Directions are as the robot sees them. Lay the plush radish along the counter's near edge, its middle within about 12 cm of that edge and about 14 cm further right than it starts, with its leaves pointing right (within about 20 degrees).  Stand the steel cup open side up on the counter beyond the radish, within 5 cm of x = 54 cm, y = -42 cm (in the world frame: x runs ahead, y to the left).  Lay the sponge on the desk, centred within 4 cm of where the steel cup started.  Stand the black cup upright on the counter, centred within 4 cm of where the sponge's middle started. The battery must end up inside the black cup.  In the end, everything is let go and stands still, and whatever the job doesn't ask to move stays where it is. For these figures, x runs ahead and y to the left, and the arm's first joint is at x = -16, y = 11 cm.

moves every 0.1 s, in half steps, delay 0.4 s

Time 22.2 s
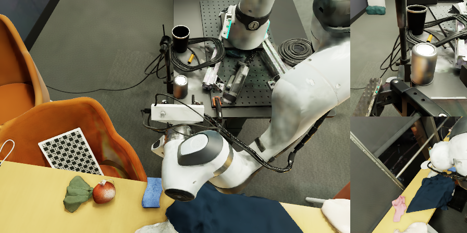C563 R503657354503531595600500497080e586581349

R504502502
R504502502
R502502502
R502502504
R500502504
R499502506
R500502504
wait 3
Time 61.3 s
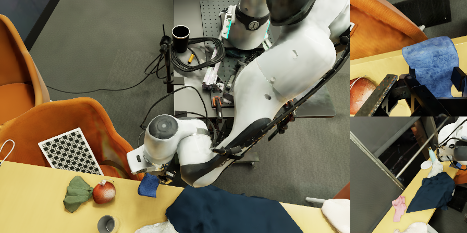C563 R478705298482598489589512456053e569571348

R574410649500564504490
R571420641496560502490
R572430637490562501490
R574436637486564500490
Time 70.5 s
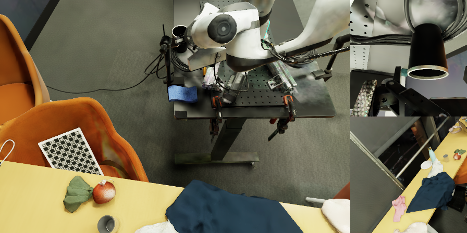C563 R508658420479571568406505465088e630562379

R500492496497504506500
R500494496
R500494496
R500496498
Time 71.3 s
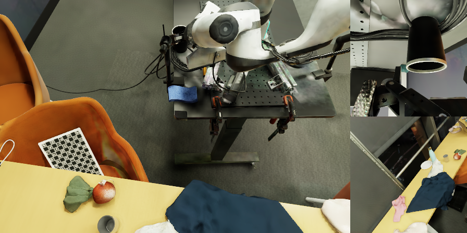C563 R507656421477569569405501467088e633566381

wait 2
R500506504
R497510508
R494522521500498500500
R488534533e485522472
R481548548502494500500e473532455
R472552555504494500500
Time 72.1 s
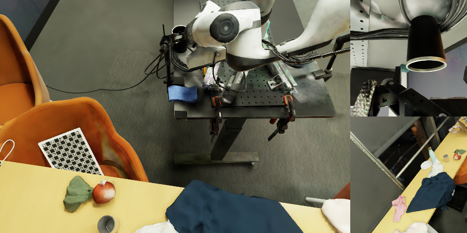C563 R507655421477569569405501468088e634566382

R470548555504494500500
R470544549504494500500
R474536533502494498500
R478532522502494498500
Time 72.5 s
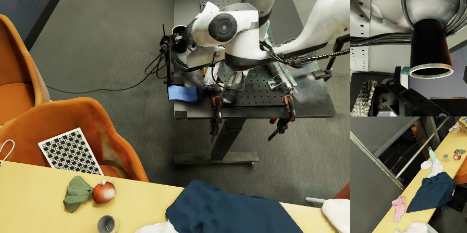C563 R508659423478570568405500469088e633567380

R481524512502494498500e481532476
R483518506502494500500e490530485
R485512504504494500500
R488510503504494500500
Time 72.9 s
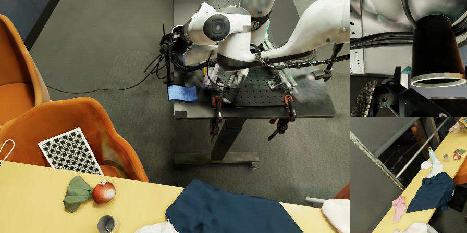C563 R505665432477569568405500468088e628571373

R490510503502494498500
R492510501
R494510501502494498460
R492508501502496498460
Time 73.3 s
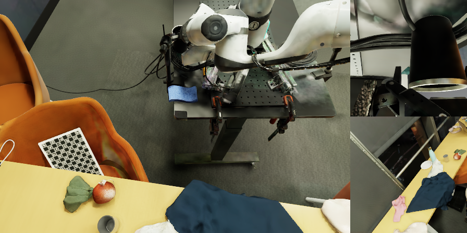C563 R504666433477569568405500468088e626574371

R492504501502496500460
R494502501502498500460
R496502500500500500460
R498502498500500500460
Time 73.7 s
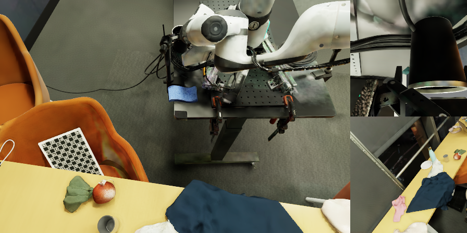C563 R504667433476569568406501467080e626575371

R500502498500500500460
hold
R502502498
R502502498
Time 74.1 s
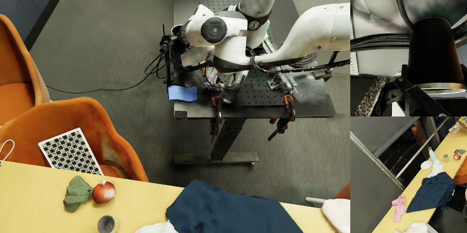C563 R503667433476568569406501466071e625576370

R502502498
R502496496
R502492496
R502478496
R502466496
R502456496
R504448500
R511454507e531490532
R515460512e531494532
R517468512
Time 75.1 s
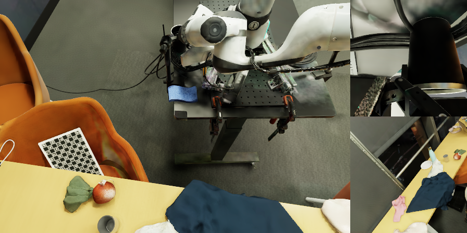C563 R502667433475568568406500465071e625576370

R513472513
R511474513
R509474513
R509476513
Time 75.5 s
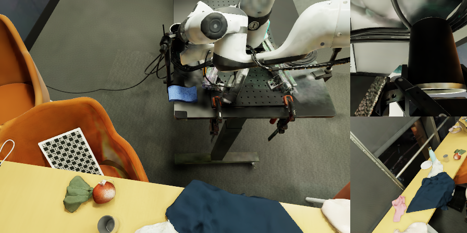C563 R501664431474569568406499465071e627575371

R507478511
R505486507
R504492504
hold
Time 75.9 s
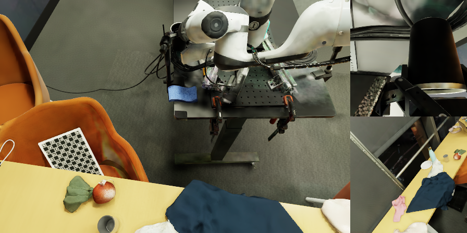C563 R502662432475569568406500465071e628575373

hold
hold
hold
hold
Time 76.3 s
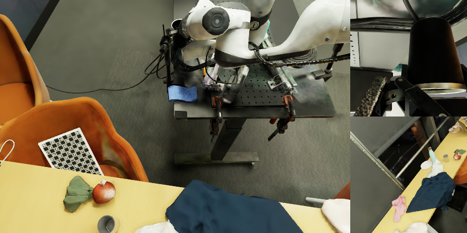C563 R503660433475568569406501466071e630575374

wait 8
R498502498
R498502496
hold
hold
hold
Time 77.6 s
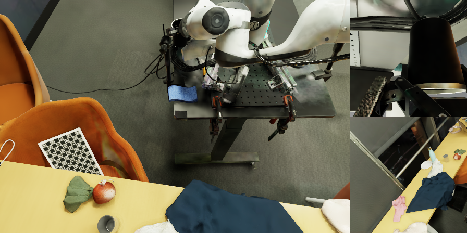C563 R503660433476568569406501466071e630575374

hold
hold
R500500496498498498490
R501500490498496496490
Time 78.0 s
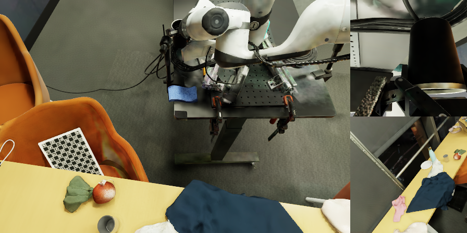C563 R503660433476569569406501466071e629575374

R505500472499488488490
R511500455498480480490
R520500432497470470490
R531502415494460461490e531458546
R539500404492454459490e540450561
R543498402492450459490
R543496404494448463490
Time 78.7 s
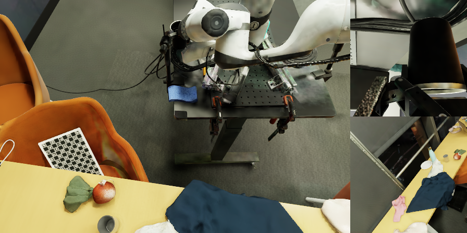C563 R502659429475569568408505461071e630574375

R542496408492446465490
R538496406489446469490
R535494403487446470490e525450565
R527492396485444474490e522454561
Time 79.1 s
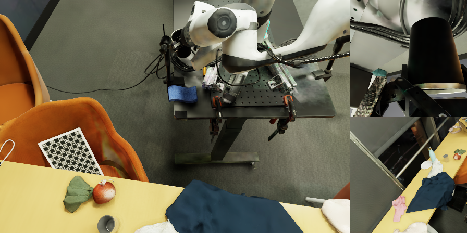C563 R503658415473575561421518442071e634570380

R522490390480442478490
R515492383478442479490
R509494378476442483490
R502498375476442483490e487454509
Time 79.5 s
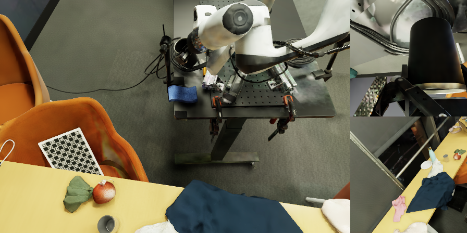C563 R506656401468581550441525423071e638564389

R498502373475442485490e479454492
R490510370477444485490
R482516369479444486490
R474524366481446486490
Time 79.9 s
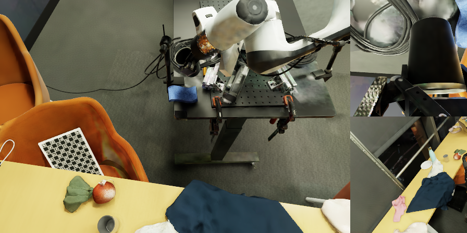C563 R507653384463587534467522408071e639560394

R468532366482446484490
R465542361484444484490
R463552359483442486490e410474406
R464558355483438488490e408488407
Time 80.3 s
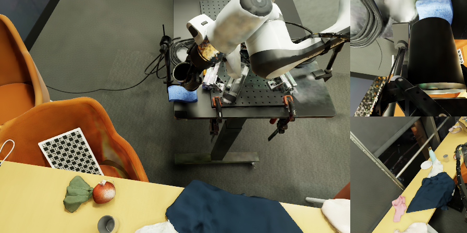C563 R504653366461591515495515401071e636557390

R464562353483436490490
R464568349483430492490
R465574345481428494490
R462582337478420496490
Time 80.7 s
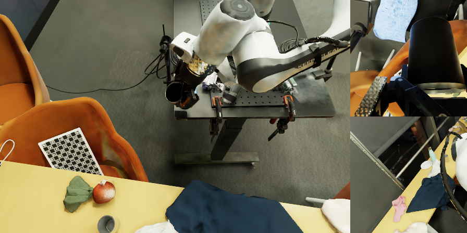C563 R498657348465594499523508403071e626555378

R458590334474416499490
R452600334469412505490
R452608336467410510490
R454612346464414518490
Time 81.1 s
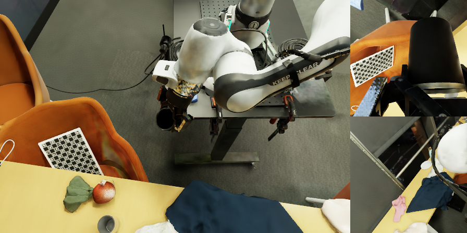C563 R491665328472594482555500416071e613557365

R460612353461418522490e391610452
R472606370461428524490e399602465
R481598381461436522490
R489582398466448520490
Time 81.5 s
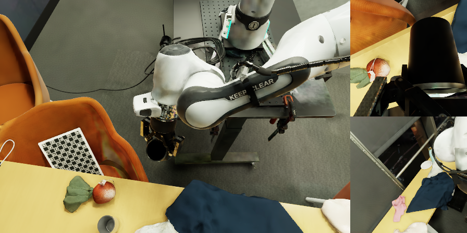C563 R483676306485589458585490448071e596566354

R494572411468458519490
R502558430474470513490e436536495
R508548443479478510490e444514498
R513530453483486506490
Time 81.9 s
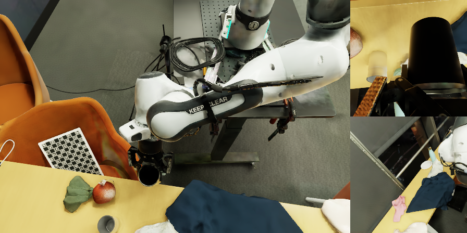C563 R477689292494580441598493479071e583578348

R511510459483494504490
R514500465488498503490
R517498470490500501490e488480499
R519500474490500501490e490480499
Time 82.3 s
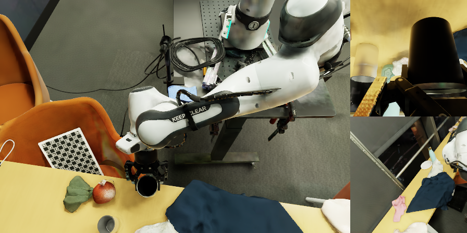C563 R474699284500574432600499498071e573587347

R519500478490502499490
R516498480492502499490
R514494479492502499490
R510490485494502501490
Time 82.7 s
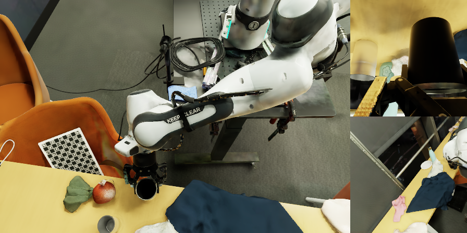C563 R474700282501572430600501502071e570587347

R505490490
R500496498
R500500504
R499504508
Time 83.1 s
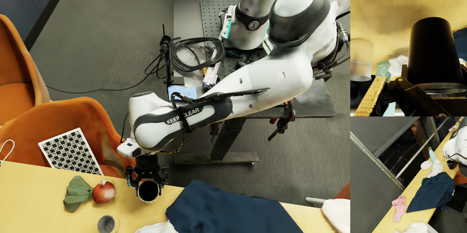C563 R475701280501570429600500502071e569586347

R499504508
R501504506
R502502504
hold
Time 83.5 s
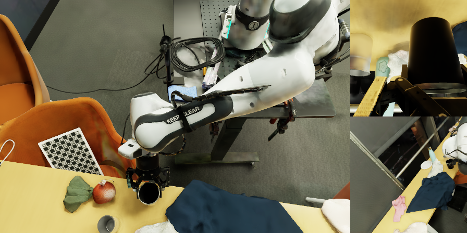C563 R476700278500569427600501501071e568585347

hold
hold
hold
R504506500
